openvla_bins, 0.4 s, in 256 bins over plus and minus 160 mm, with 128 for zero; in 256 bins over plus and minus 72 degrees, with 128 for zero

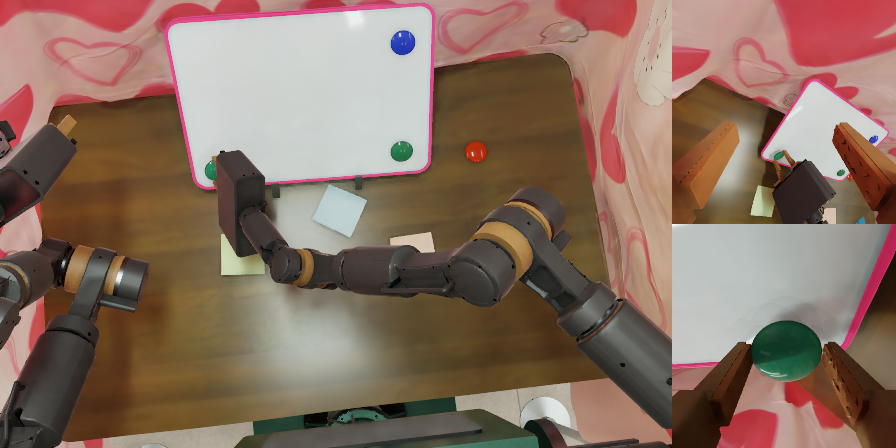R -198 -86 1081, -46 -51 73, -6 83 55, 39. L -351 -109 791, 11 -63 77, 82 -38 -43, 53. Camera 1132, 0 -17 -98

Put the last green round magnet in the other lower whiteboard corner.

128 125 131 128 129 128 126 128 128 128 128 128 128 184
